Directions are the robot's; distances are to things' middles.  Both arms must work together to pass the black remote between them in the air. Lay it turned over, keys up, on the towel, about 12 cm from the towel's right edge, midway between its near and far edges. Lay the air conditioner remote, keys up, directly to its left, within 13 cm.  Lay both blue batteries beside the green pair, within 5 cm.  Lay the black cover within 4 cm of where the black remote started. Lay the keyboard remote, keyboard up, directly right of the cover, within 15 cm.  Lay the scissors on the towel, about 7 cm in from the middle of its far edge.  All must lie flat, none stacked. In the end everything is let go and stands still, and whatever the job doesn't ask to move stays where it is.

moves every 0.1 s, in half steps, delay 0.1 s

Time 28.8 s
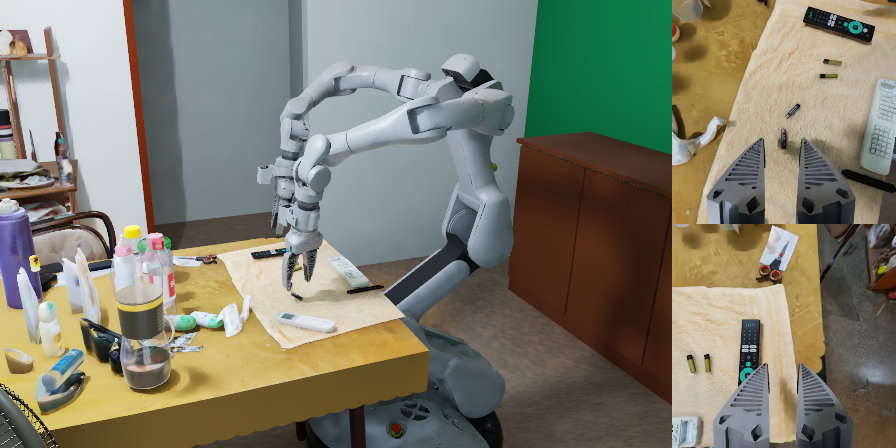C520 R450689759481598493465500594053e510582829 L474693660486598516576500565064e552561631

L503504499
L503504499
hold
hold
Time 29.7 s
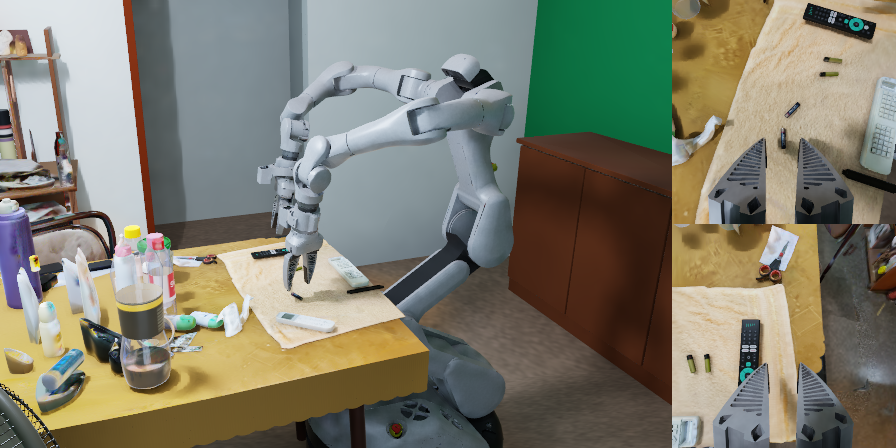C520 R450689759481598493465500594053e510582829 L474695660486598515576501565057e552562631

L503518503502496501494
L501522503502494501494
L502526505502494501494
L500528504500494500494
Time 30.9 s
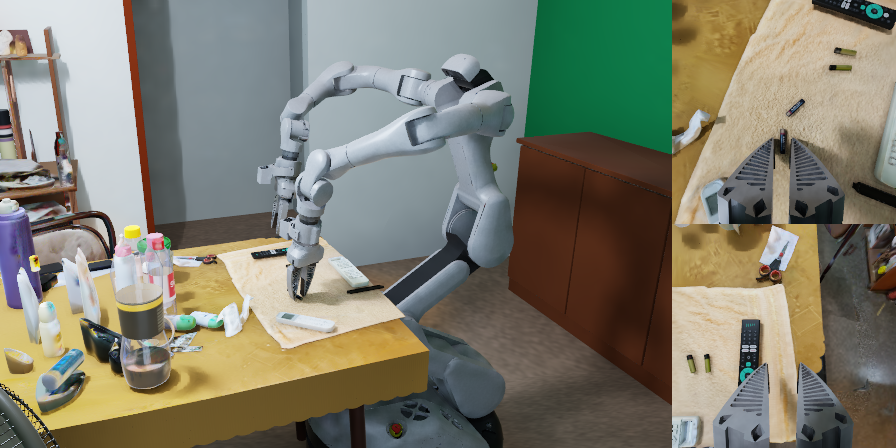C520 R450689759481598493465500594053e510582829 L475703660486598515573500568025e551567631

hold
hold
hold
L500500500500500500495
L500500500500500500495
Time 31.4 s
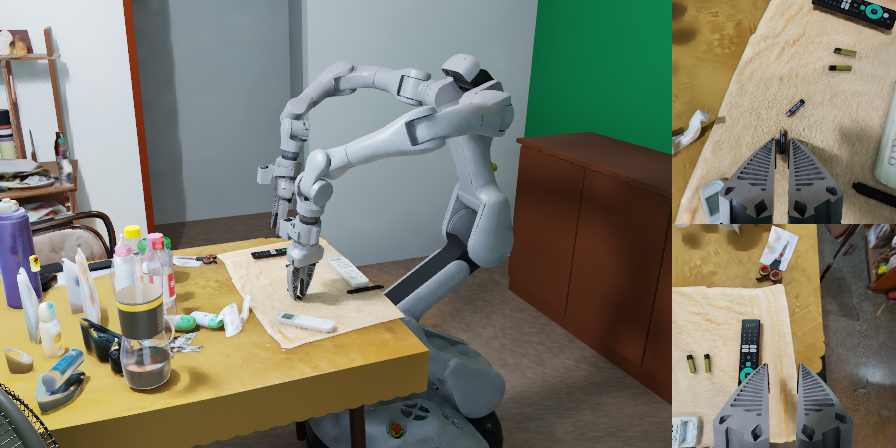C520 R450689759481598493465500594053e510582829 L475703660486598515573500568020e551567631

L501500498500500500494
L501500498500500500494
L500500500500500500495
L499500502500500500495
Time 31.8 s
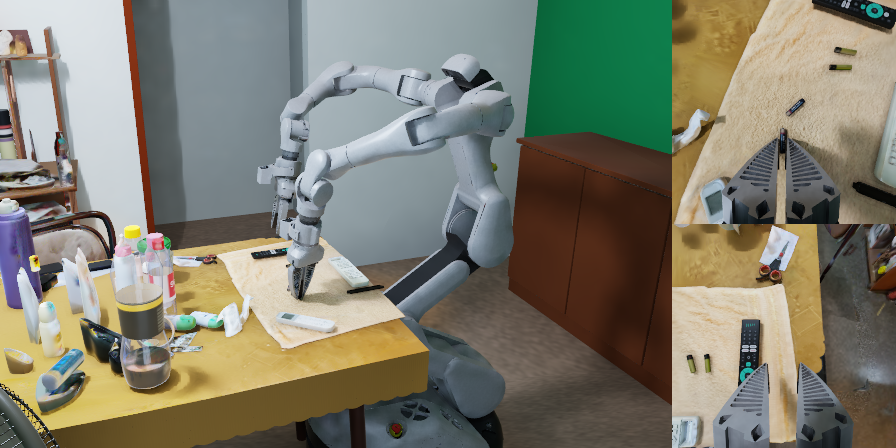C520 R450689759481598493465500594053e510582829 L475703660486598515573500568011e551567631

L499500502500500500495
L500500500500500500495
L500500500500500500495
L500500500500500500495
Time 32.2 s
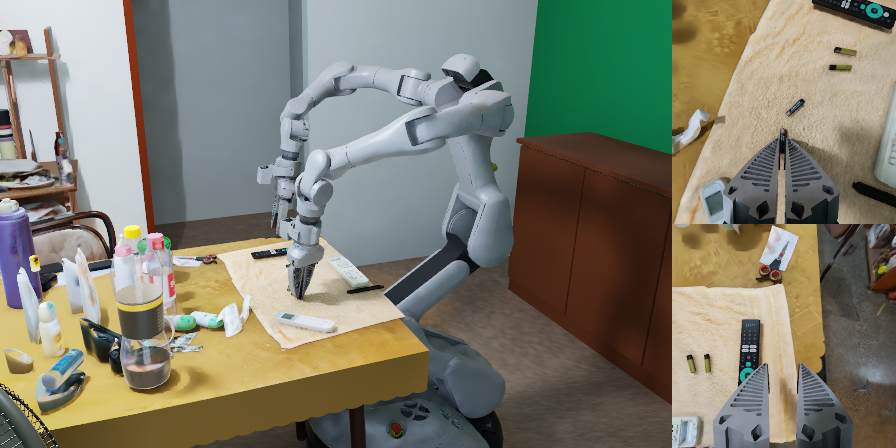C520 R450689759481598493465500594053e510582829 L475703660486598515573500568008e551567631

L500500500500500500507
hold
hold
hold
L500482504500498500500
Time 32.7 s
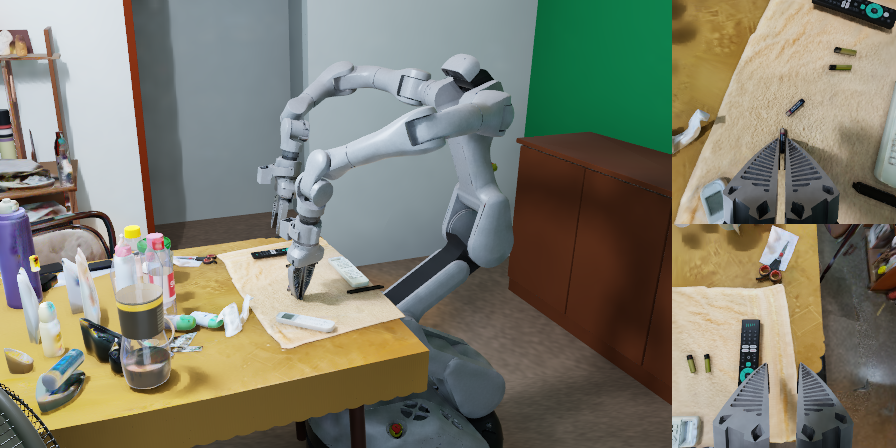C520 R450689759481598493465500594053e510582829 L475703660486598515573500568008e551567631

L499464508500496500500
L497460525499482502500
L500468540499470502500
L512486549499468497500
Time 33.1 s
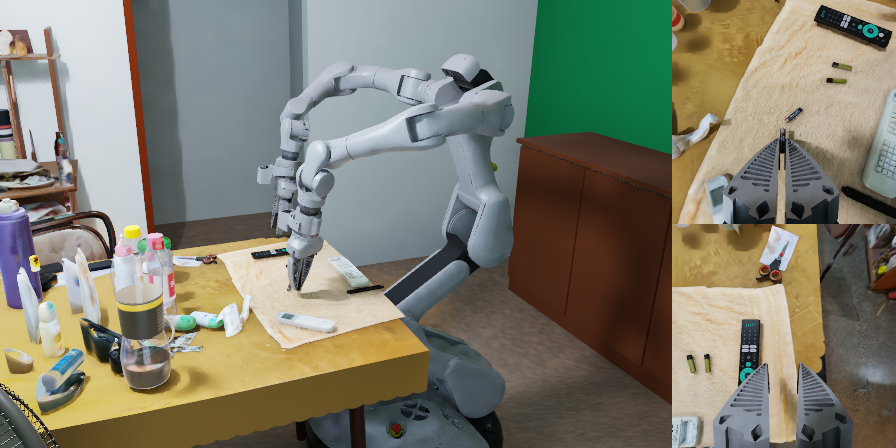C520 R450689759481598493465500594053e510582829 L474696666482597514565501576008e551566631

L514498550500468496500
L513502552500470496500
L512504549499470497500
L510504555499468497500
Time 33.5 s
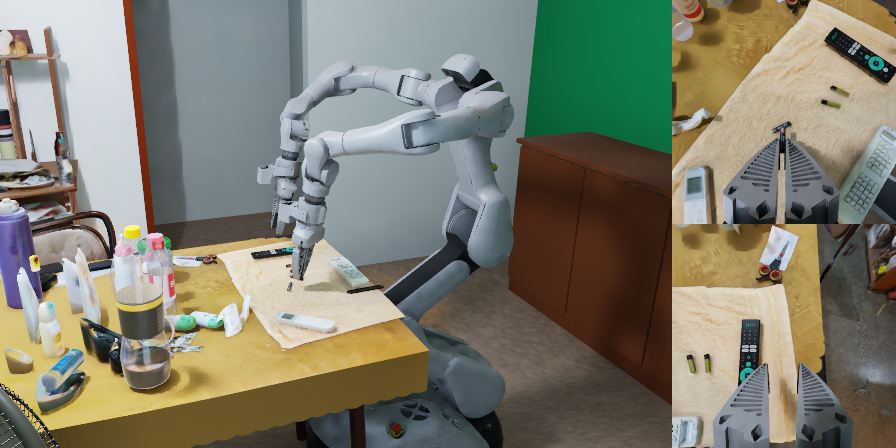C520 R450689759481598493465500594053e510582829 L475695676481598509546501589008e549569633

L504502563500466500500
L500500577499460502500
L504500589500452500500
L506502594502450501500
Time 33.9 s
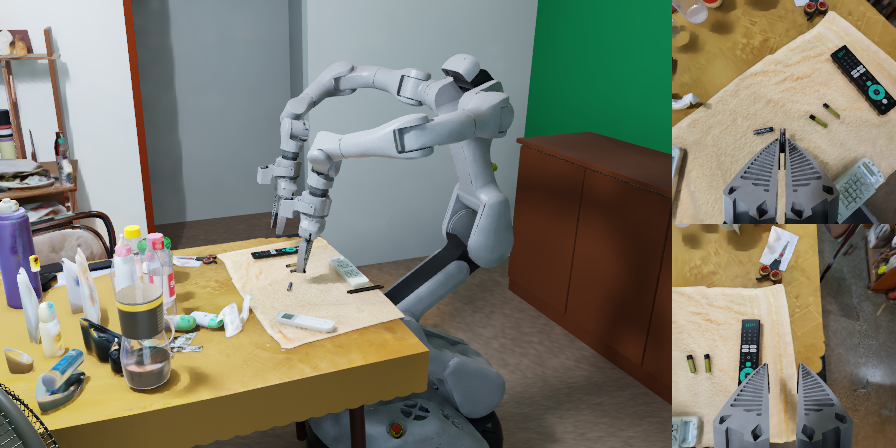C520 R450689759481598493465500594053e510582829 L476695690479598503517501598008e545571638

L505502596502450501500e465492562
L509506593501452498500e459462587
L494496585499454502500
L489498571499462504500
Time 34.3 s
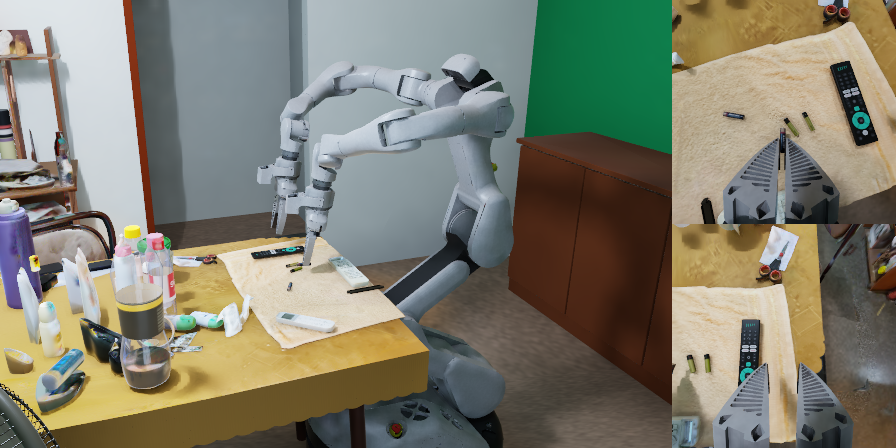C520 R450689759481598493465500594053e510582829 L478696708481598497482500598008e539570651

L496510558497468501500e478484582
L498516535497478501500e485496558
L496516522499488502500
L501518509500494500500
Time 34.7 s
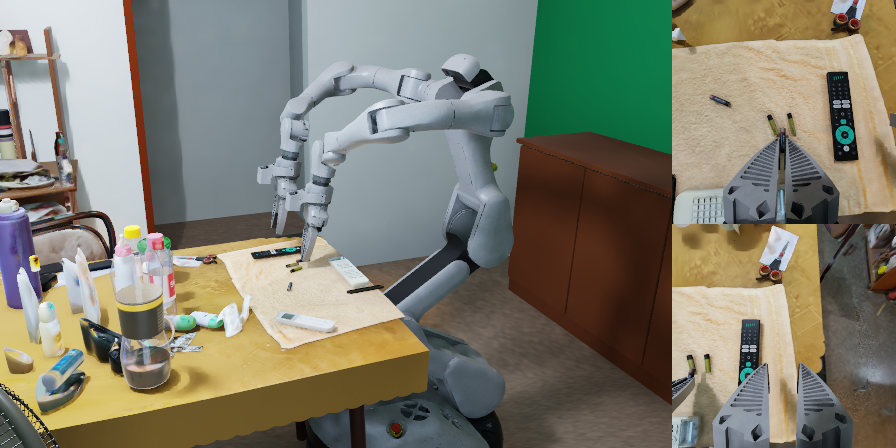C520 R450689759481598493465500594053e510582829 L477699715480598492466501594008e535568663

L505520504
L503514503
L501510503
L499506502
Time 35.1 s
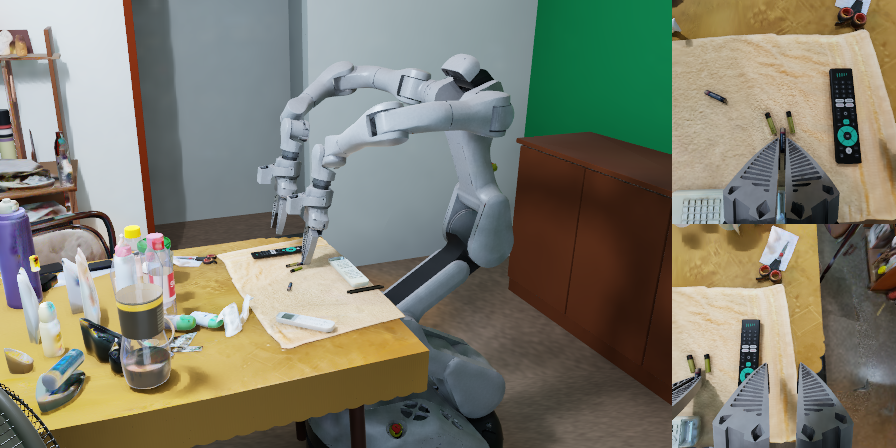C520 R450689759481598493465500594053e510582829 L478702716481598492465501594008e535570664

hold
hold
hold
R500500500500500500495 L498500499502500501514
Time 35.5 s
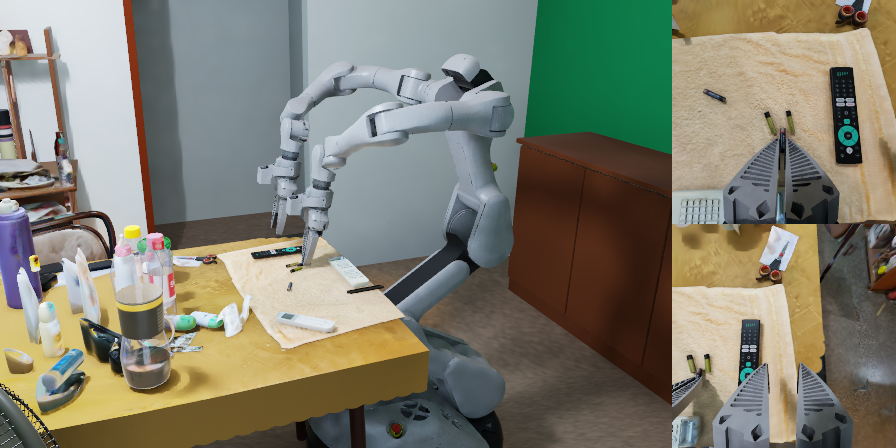C520 R450689759481598493465500594053e510582829 L478702716481598492465501594009e535570664

R500500500500500500495 L498498499502500501508
R500500500500500500494 L500480496
R500500500500500500494 L500460496
R504500478500492500494 L501450462499508502500
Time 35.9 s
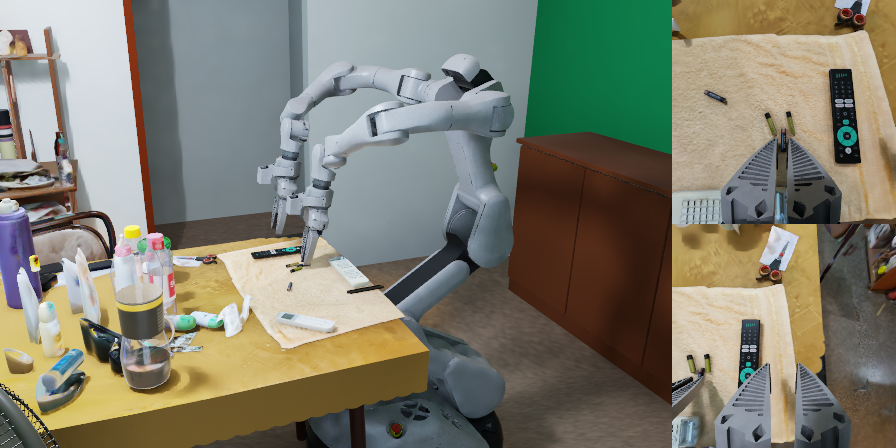C520 R450689759481598493465500594043e509581828 L477699716480598493465500594016e536567661

R509500459498484499494e481484476 L505452429499518502500
R516502427499470497494e469484457 L502464390499524504500
R516498404499460497494 L501476370500526504500
R527504380498452495494 L506484363501528503500
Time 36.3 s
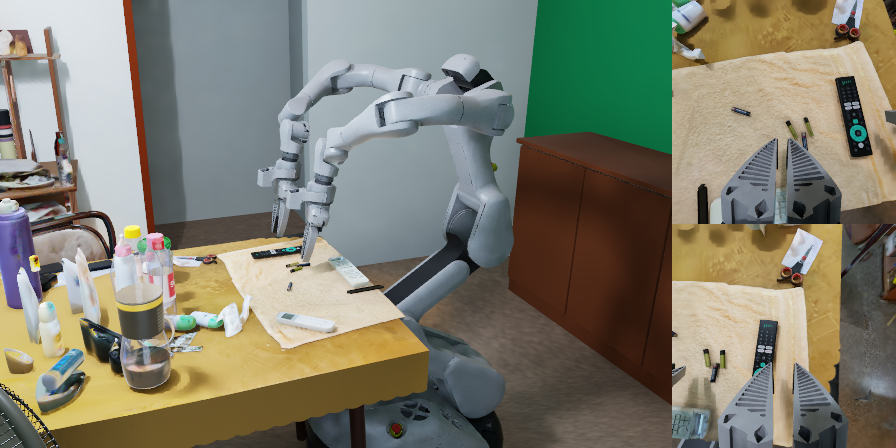C520 R452688744483598487448502586033e504579820 L478693697477597495481500598016e542560648

R536512373498448495494 L506486363501528503500
R538514367500446496494 L507486364500526504500
R540514368500444494494e466530379 L510488363500526504500
R540514368508444495500e475530354 L510488363501526503500
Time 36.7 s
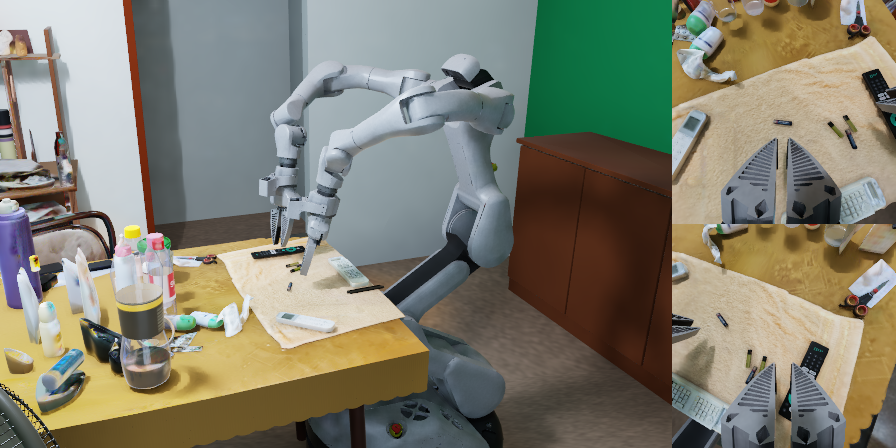C520 R456688716491597480420505560023e497580799 L479692670473596501502500600016e553555632

R548524375517448495500 L508490362501526503500
R543516373515450499500 L510490363501524503500
R539510378513454500500 L513492366501524503500
R536510396511460500500 L511492378501522503500e552516457
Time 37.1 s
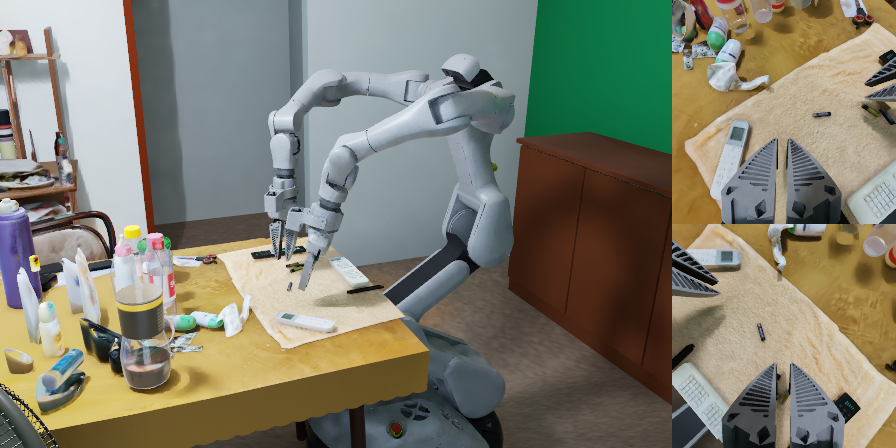C520 R462690692497599487405501530022e497583770 L479691643471596507523500597016e564555622

R532510412511466500500 L509494388502518501500e543518465
R524508430508474501500 L516504410503514499500
R518508439504480501500 L514506428500512500500
R511514464502486501500 L503506456499508502500
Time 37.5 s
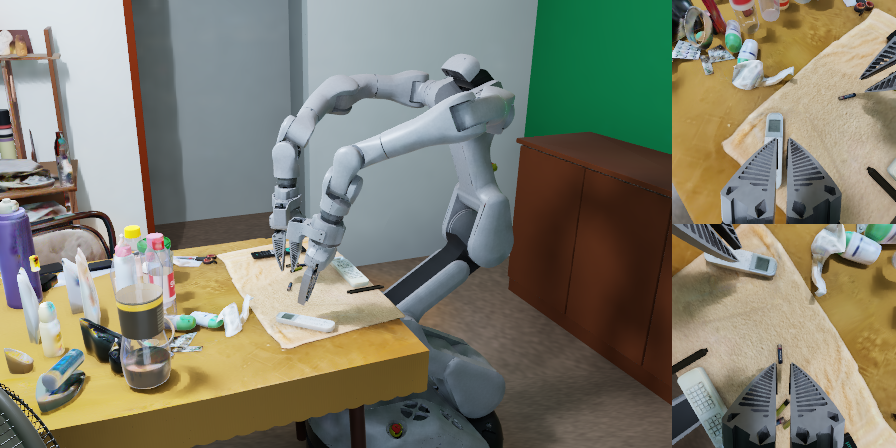C520 R466692678499600492401500511022e504584750 L481691624472595510535500594016e570557617

R509516480502490501500 L496504475501504503500
R505512493 L499504491
R505508498 L503502497
R501506503 L502500501
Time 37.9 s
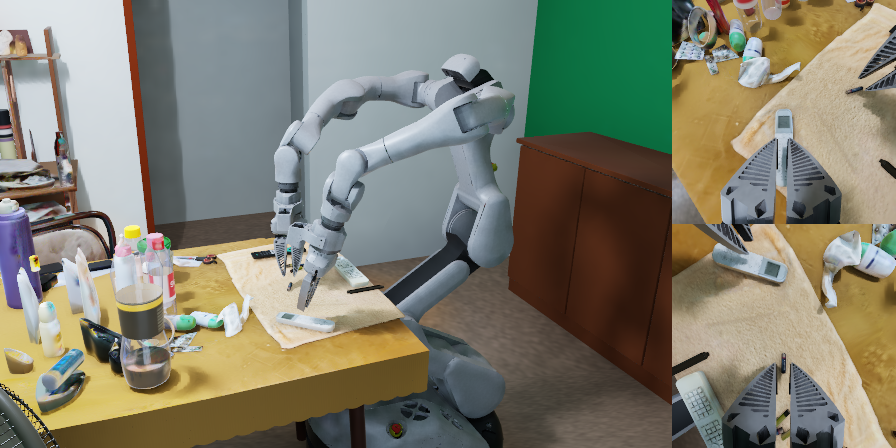C520 R468693675499600493400500507022e507586745 L481691621471595511537501593016e571557617

R501506503
R501506503
R501506503
hold
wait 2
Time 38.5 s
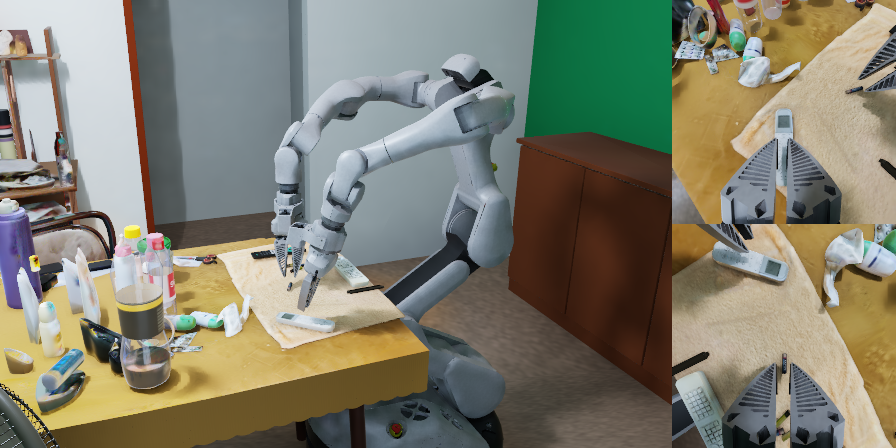C520 R468694675499600493400500507022e507587745 L481691621471595511537500593016e571557617

hold
R497516501
R499534502500502500500
R504538501
R504534501
R502524501
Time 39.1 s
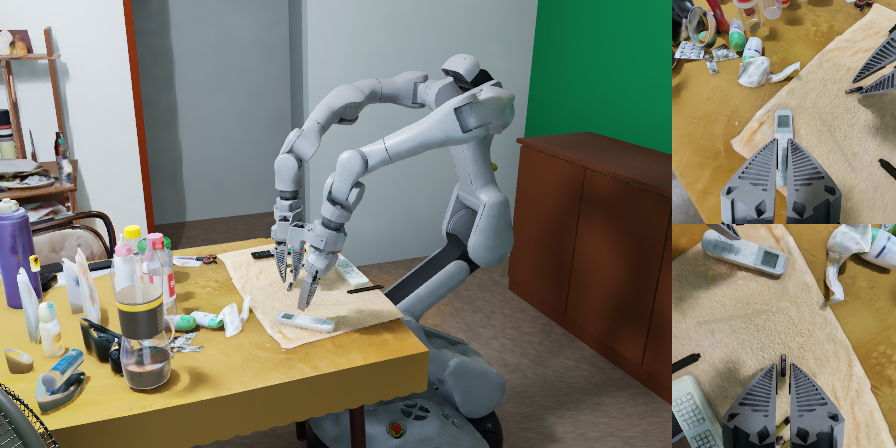C520 R467700676499600493400499508022e508590744 L481691621471595511537500593016e571557617

R503518499
R501510498
R503508499
R504504500
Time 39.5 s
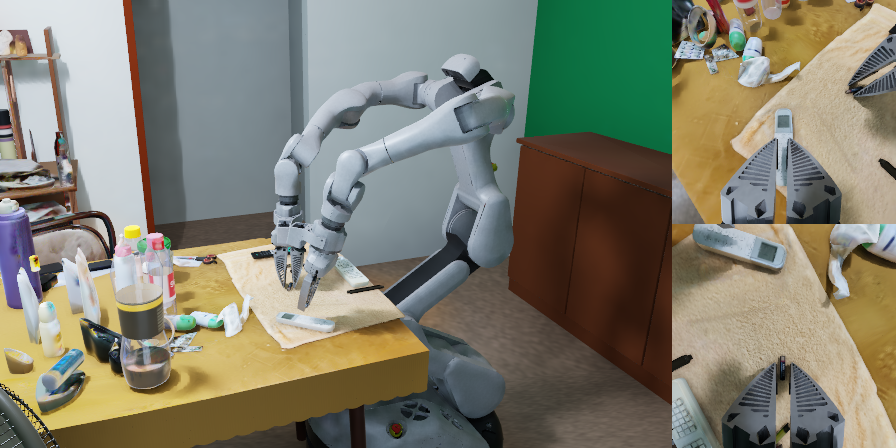C520 R467702676499600493400499508022e509593744 L481691621471595511537500593016e571557617

hold
hold
hold
hold
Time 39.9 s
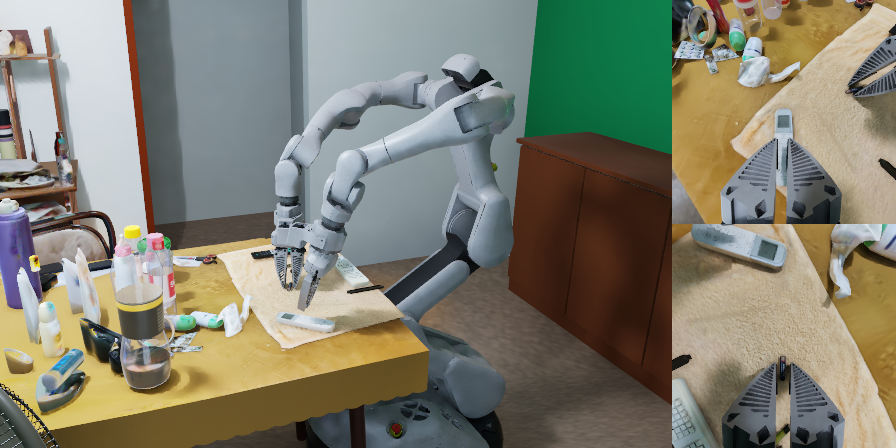C520 R467703676499600493400499508022e509593744 L481691621471595511537500593016e571557617

hold
R503498499501502498495
R503498499501502498495
R499502502500500500494
R499502504500500500494
R498498499500502500494
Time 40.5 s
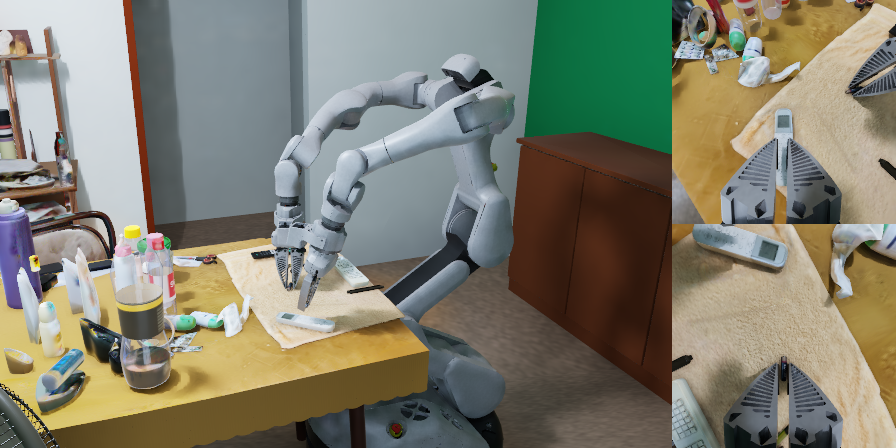C520 R467703676499600493400500508012e509593744 L481691621471595511537500593016e571557617

R501496496500502500495
R503500499500500500495
R502500501500500500495
R500500500500500500495
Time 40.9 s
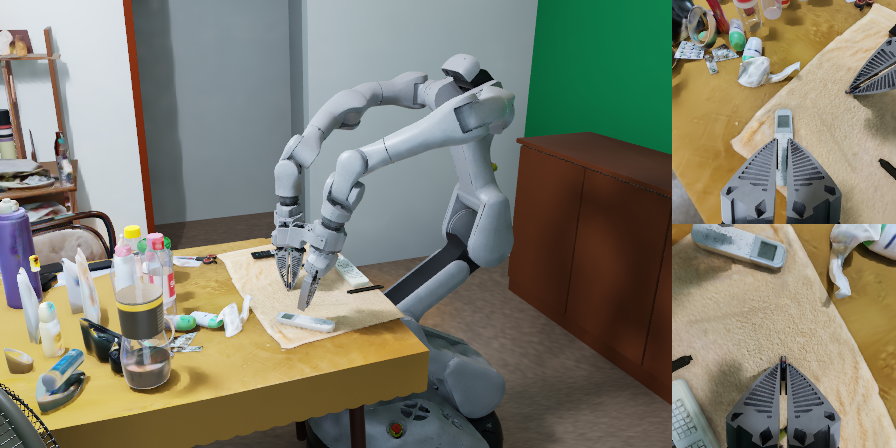C520 R467703676499600493400500508008e509593743 L481691621471595511537500593016e571557617

R500500500500500500495
R500500500500500500507
hold
hold
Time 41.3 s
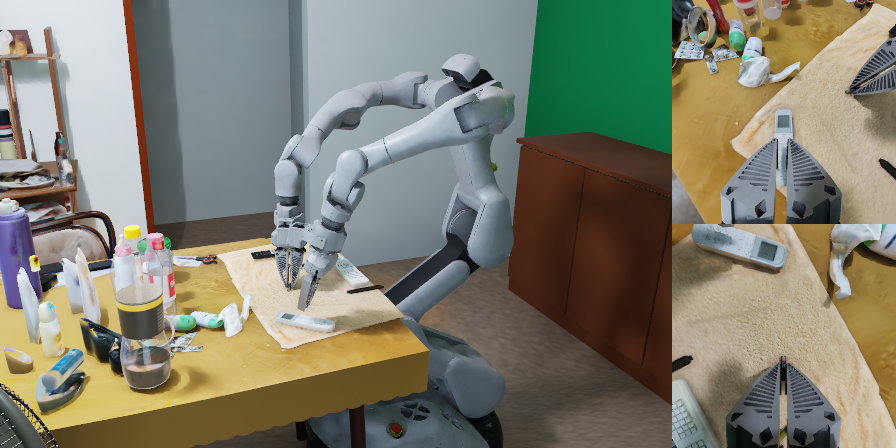C520 R468703676499600493400500508008e509593744 L481691621471595511537500593016e571557617

hold
hold
R499484502
R499466504500502500500
R492460521500514500500
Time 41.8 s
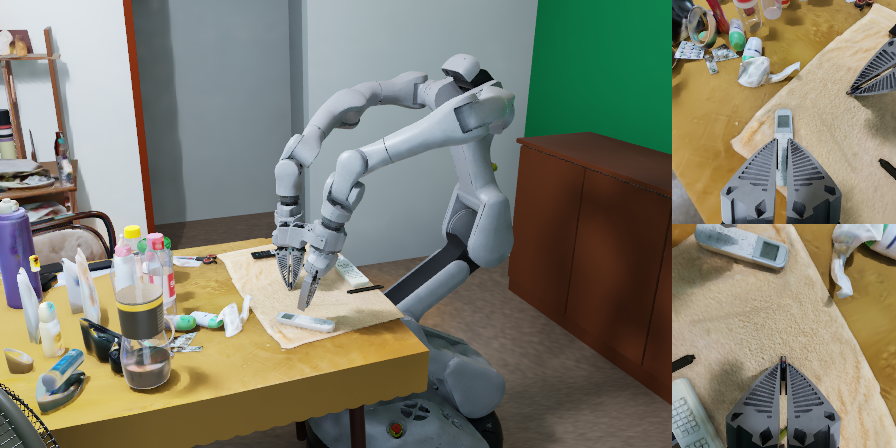C520 R468700676500600493400500509008e508591746 L481691621471595511537500593016e571557617

R487464536499526502500
R483476553499532502500
R482484561502534501500
R483492564503532499500
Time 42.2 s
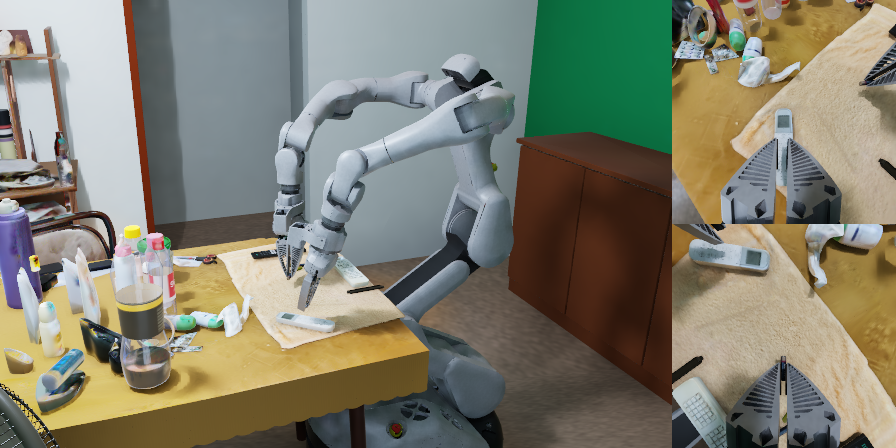C520 R466695684497600493404500529008e502588753 L481691621471595511537500593016e571557617

R489500560503530499500
R489504560500530500500e475492561
R490506562500532500500e475484568
R474498559499536504500
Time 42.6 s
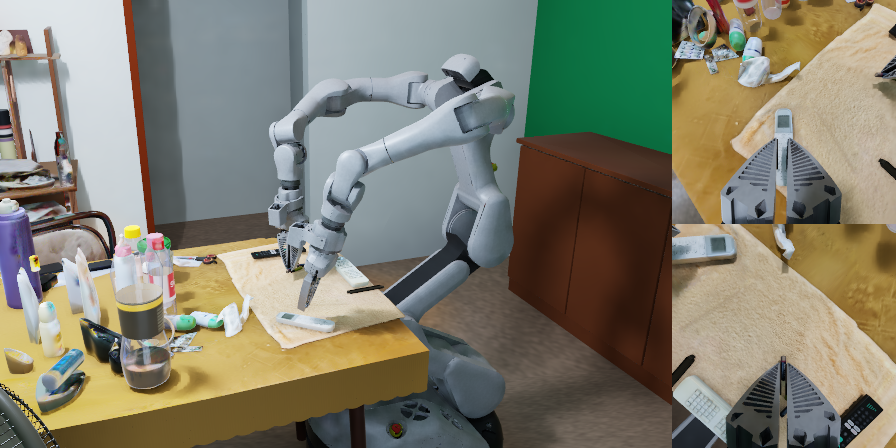C520 R466696695498600494413501549008e498588765 L481691621471595511537500593016e571557617

R473502561499536502500
R478512554501532503500
R481516540501528503500
R487518523499518502500
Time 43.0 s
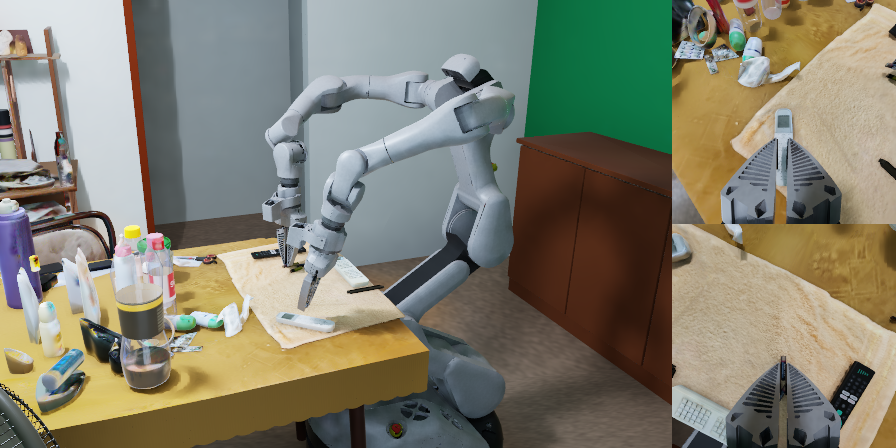C520 R464698706496600496426500567008e495587775 L481691621471595511537500593016e571557617

R491520512499510502500
R499520504
R499518502
R497514501
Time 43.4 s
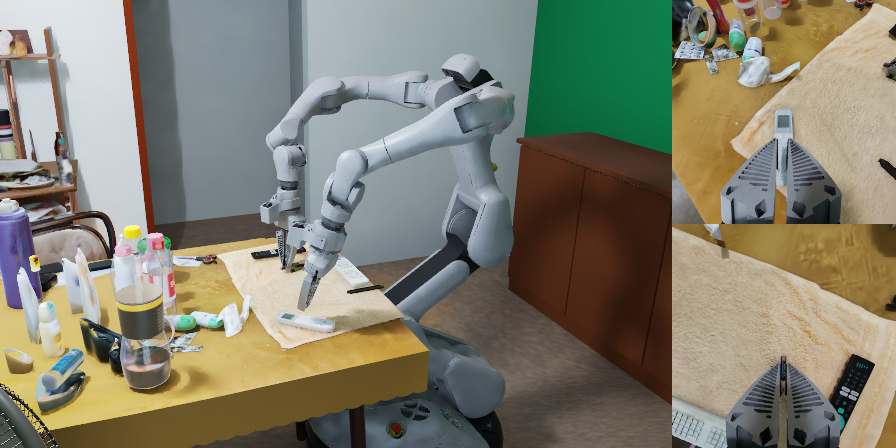C520 R463701707496600495429500571008e495589778 L481691621471595511537500593016e571557617

R496512500
R496508500
R495504502
R495502502
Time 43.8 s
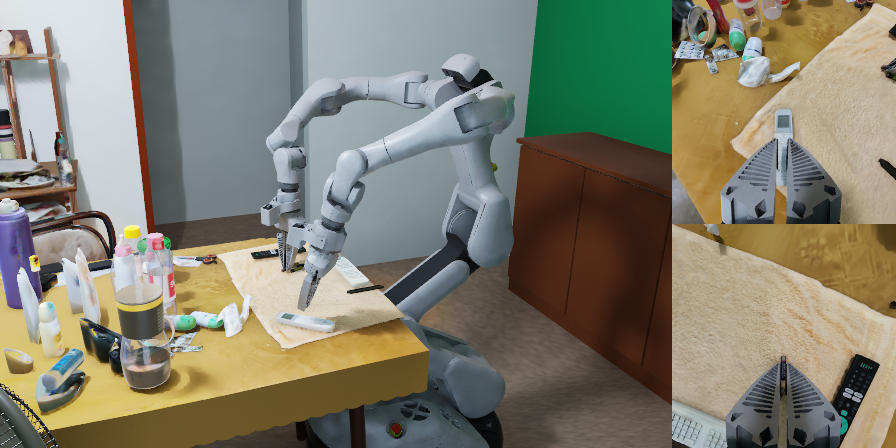C520 R463702707495600495429500571008e495589778 L481691621471595511537500593016e571557617

R495502502
R495502502
R497502501
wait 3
R500500500500500500514 L500500500500500500540
